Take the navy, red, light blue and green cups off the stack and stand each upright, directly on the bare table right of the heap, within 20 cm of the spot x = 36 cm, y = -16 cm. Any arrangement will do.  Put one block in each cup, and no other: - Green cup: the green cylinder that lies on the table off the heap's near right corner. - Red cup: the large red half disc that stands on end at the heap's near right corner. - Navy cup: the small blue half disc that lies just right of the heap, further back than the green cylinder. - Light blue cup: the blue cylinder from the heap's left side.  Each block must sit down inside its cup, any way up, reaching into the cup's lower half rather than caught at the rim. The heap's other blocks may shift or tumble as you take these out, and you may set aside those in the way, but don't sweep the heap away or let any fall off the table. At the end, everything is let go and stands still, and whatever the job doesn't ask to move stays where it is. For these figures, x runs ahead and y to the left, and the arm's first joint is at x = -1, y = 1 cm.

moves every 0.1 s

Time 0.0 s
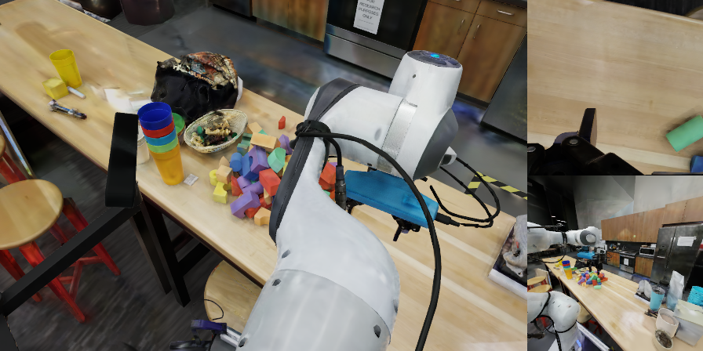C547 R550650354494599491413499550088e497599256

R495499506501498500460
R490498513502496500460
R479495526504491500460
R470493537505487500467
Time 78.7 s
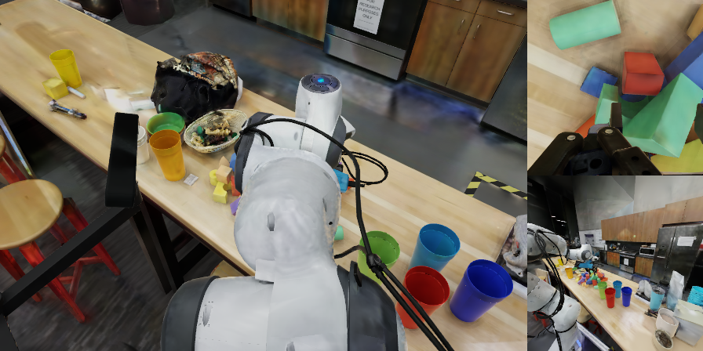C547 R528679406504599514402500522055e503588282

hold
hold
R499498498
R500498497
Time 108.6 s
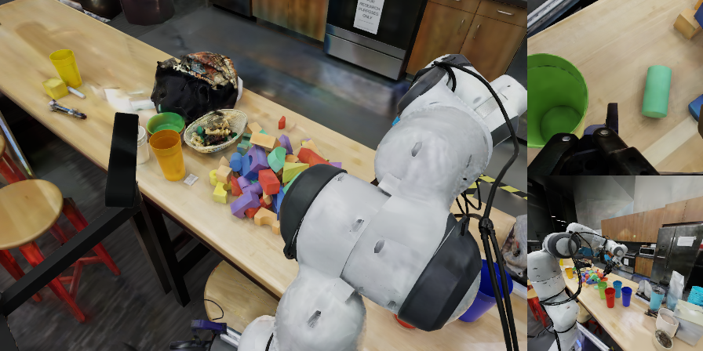C547 R562668389438578491479494597059e529587308

R495505516491519508500
R495509517493513508500
R494514518495510509500
R494530519496506511500
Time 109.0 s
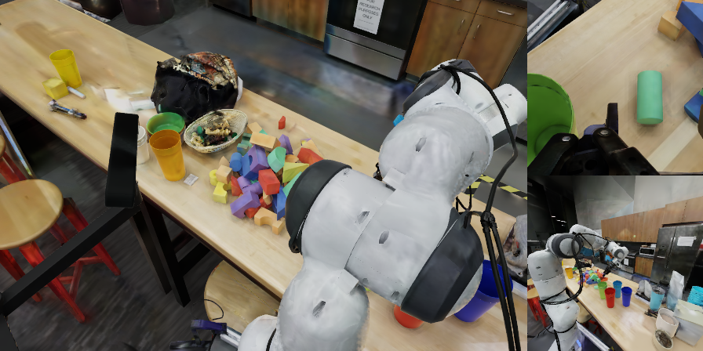C547 R560671392432573494489499599059e531588311

R494544520497505513500
R497557516497504514500
R499565512499503514500
R500561508499503513500
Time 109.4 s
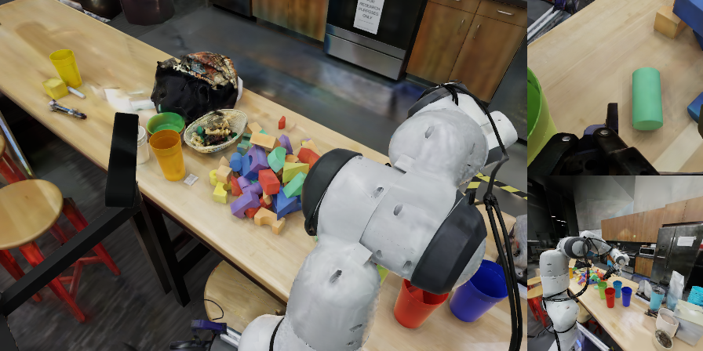C547 R559685394425565492490501600059e537592320

R500554505500503511500
R499540505500503509500
R499529505501503507500
R498516506501503504500
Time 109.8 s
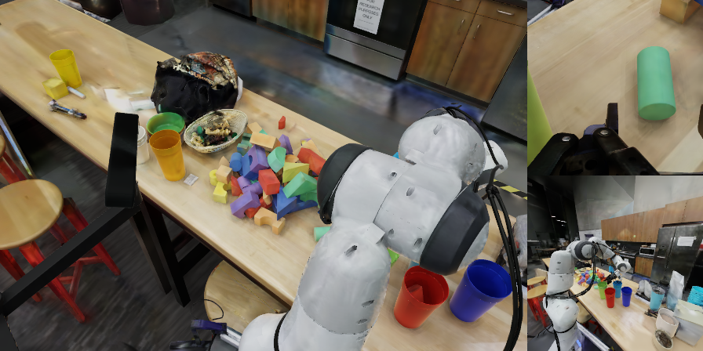C547 R559698394419559491490501600059e542596327

R499507507501503503500
R499502507501503502500
R499501507501503501500
R499501507501503501500
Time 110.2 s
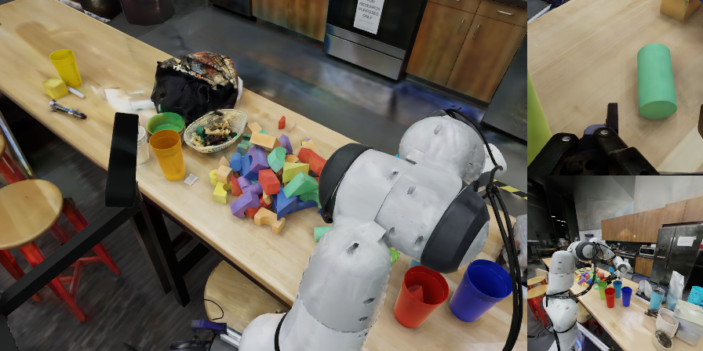C547 R559699394419558492491501600059e543597328

R499501507501503501500
R500501505501503501500
R500502503
R500502501
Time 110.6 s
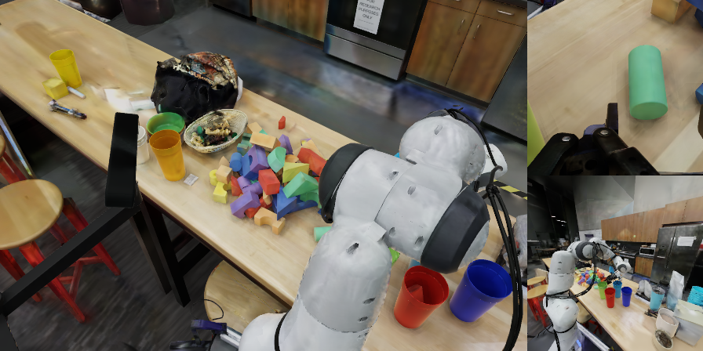C547 R559699396418558494493499600059e543597328

R500503500
R500503499
R500502499
hold
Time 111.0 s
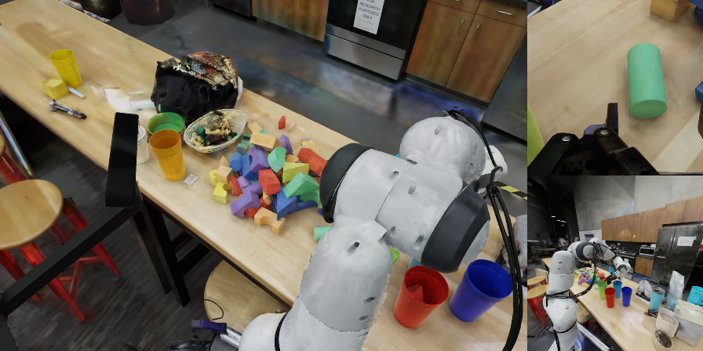C547 R559699396418557495493500600059e543597328

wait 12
R494505500
R488511501
R482518501
R478522501
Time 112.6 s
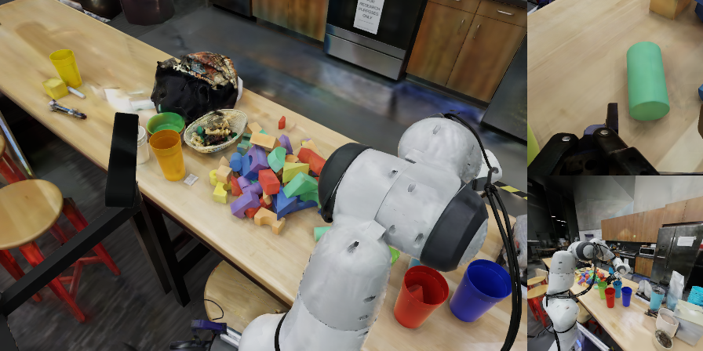C547 R557703396418557495494500600059e543597329

R483517501
R484515500
R486513500
R489510500
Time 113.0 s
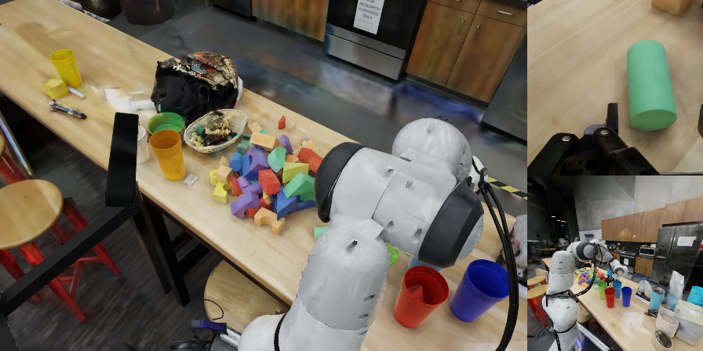C547 R552707396418557495495502600059e542597330

R489510500
R490510500
R490510500
R492507500
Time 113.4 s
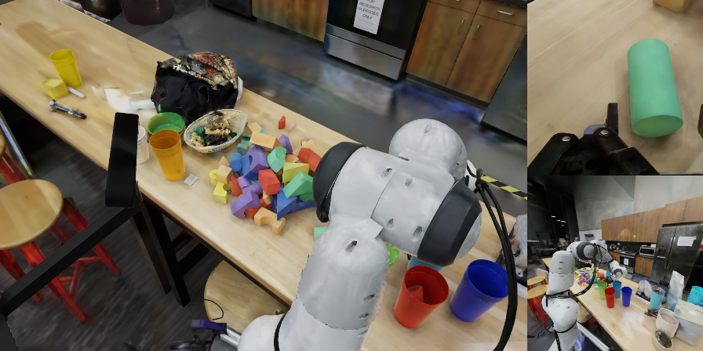C547 R549710396418557495495502600059e541597330

R492507500502498500500
R493507500502498500500
R494506501502498500500
R494506501503498500500
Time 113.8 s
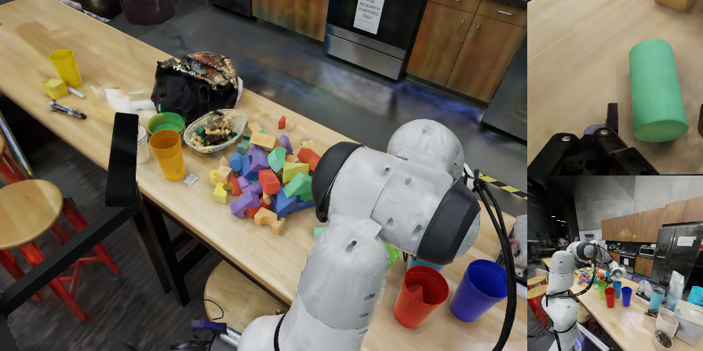C547 R548712395418557495495503600059e541597330

R493507501503498500500
R494506501503498500500
R496504501502497500500
R497503501502497500500
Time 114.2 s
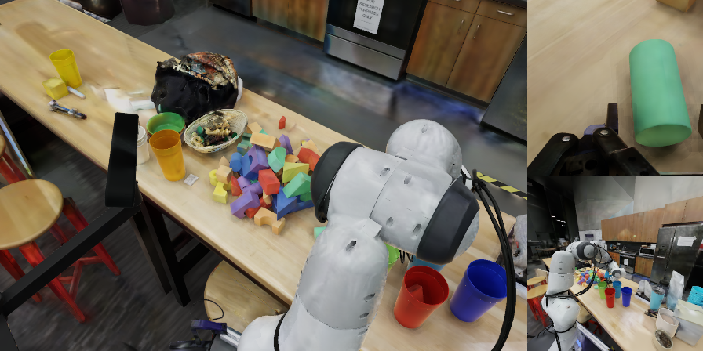C547 R547713395418557495495503600059e541597330

R498502501502498500500
R499502501502498500500
R499502501502498500500
R499502501502498500460
R500502501502498500460
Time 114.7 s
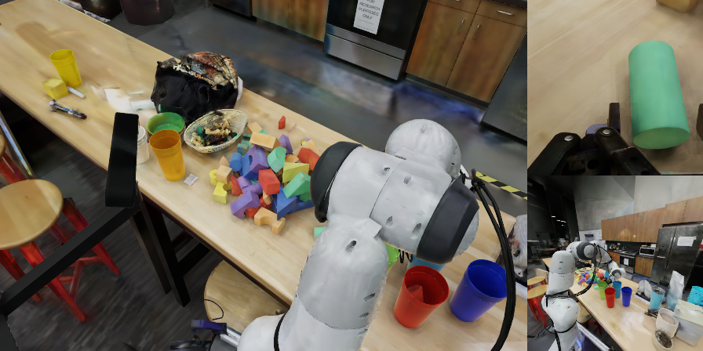C547 R546713396418557494494501600048e541597330

R501502500501499500460
R501501499500500500460
R502501499500500500464
R501501499500500500464
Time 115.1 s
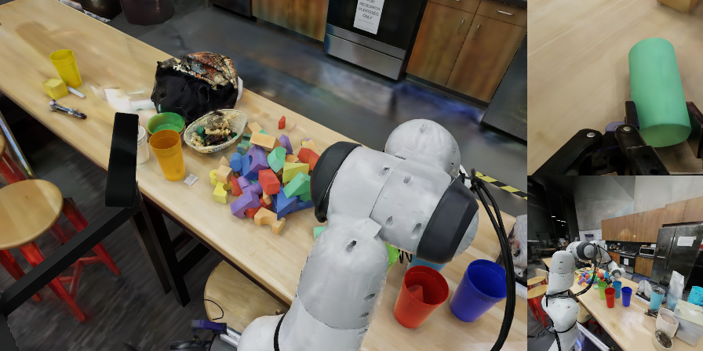C547 R546713396418557494493500600036e541597330

R502501499500500500464
hold
hold
hold
hold
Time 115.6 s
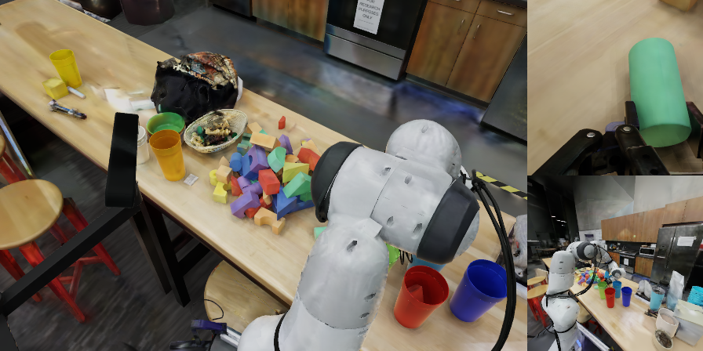C547 R546713396418557495494500600036e541597330

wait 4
R500491500
R500482500
R500474500
R500467499500500499490
R500460498499500493490
R500456497499500487490
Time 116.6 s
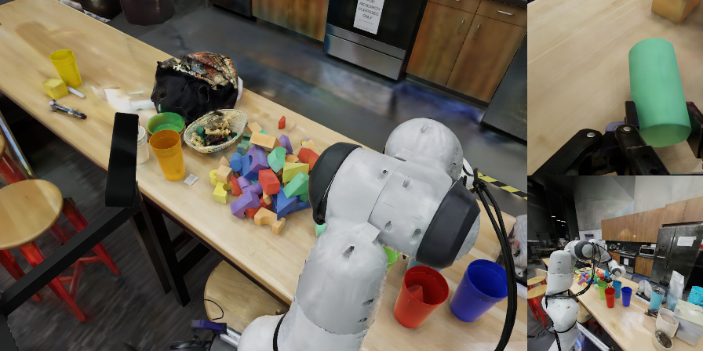C547 R547708397420559495493498600036e538595327

R500445496499500478490
R498437495499501471490
R495427494500501465490
R492420492502502461490
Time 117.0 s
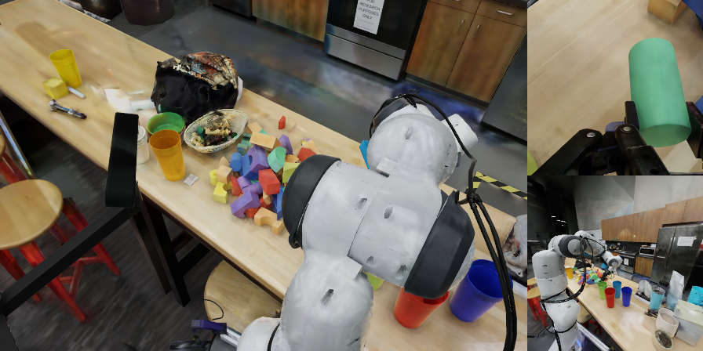C547 R549691398439579494491501600036e528589312

R493422491503502461490
R494427490503502463490
R497442488503502468490
R501456488502502471490
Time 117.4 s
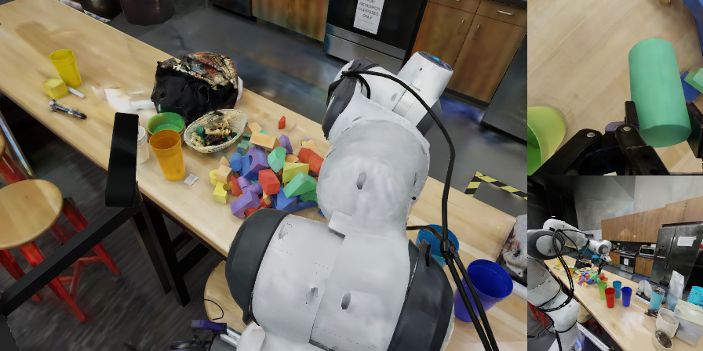C547 R548668397472596497491500600036e515586292

R505470487501503476490
R506479487501503480490
R508482484501503481490
R510482479502502479490
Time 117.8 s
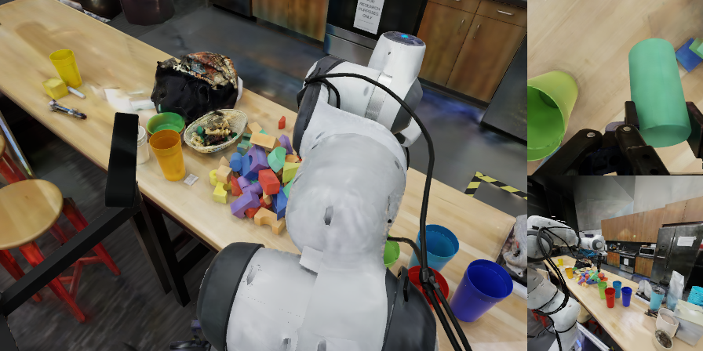C547 R550661394493600498491501600036e509587284

R514483470502502475490
R516484461503502472490
R517489457504503473490
R517493456504503475490
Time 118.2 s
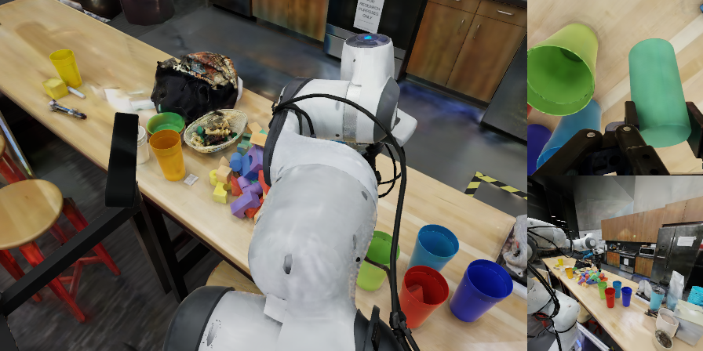C547 R555657387518598499491503600036e502590274

R515497460504503480490
R514498465504502483490
R515500465503502489490
R517502463503502493490
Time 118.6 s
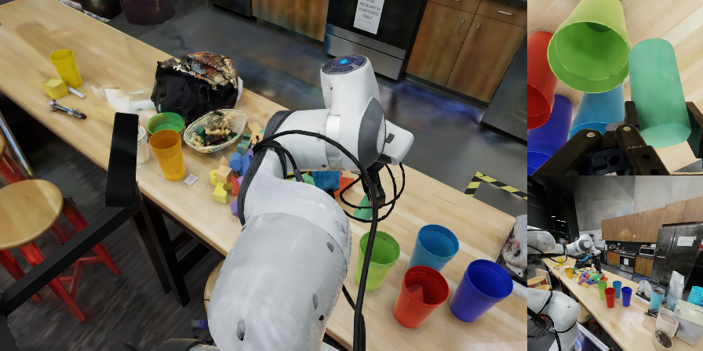C547 R559658377532595500492503600036e495595264

R518503460503502496490
R520504459503501497490
R517503463503500498490
R514503469503499498490
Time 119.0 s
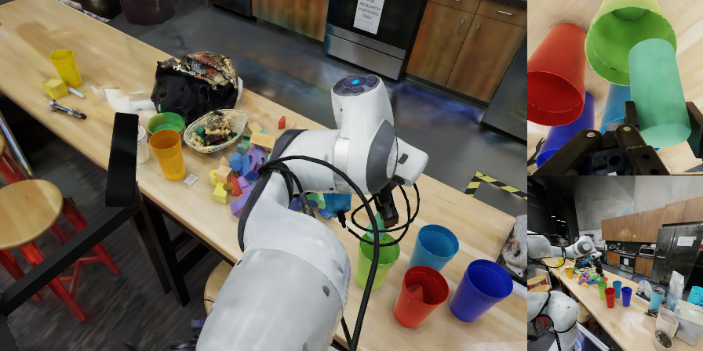C547 R564660367534594500494502600036e492599258

R509500479503499498490
R505499487
R504497492
R503496494
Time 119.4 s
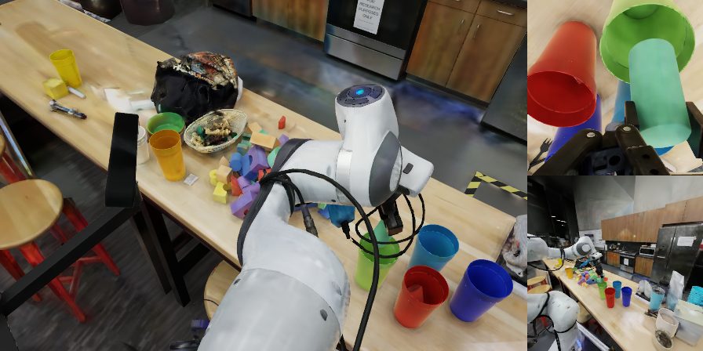C547 R565661365534594501494501600036e490602255

R504496495
R504496495
R503497495
R501498496
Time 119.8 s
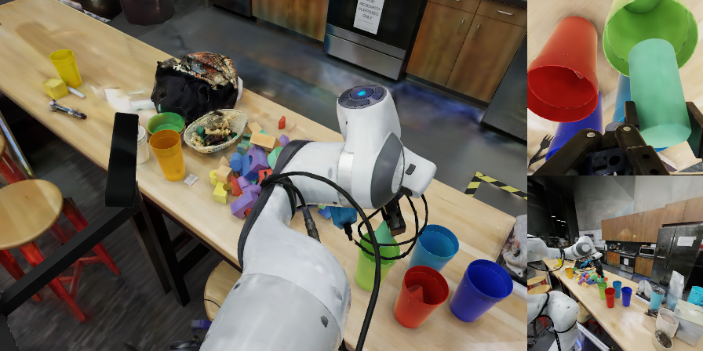C547 R566660364535594502494501600036e490602254

R499499497
hold
hold
R499501502
